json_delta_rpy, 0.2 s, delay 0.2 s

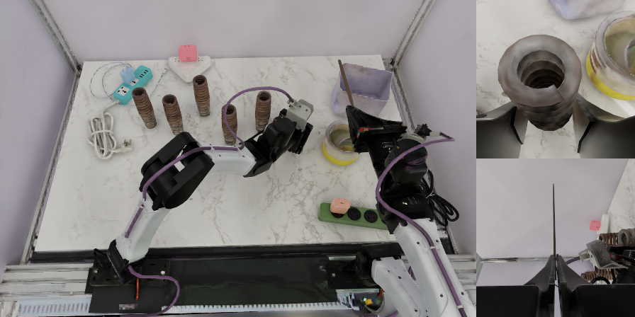R 304 -237 302, 100 9 -1, -1 0 -100, 3. L 400 -149 77, 75 -57 -32, -61 -80 0, 46. Camera -184 15 936, 49 1 -87, 2 -100 -1

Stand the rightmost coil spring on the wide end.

{"right": {"grip": 0.00}, "left": {"position": {"x": -3.7, "y": 4.3, "z": -18.7}, "rotation": {"roll": 2.7, "pitch": 2.1, "yaw": -0.3}, "grip": 0.10}}
